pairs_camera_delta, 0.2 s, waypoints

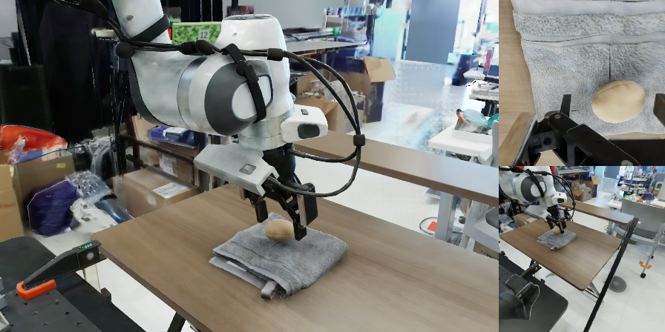R 53 104 724, 15 87 48, -70 -25 67, 81. Camera 400, 0 -94 -35

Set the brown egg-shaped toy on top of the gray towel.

position x=-20 y=-56 z=-41 rotation rx=-0.5 ry=-0.2 rz=+0.4 grip=+7
